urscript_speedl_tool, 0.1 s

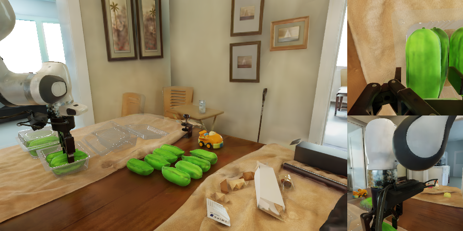R -398 363 744, 0 100 -2, -61 2 79, 69. Camera 435, 0 27 96, 100 2 0

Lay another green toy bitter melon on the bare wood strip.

speedl(in_tool([0.000, 0.000, 0.000, 0.00, 0.00, 0.00]), a=5)
rq_move(169)
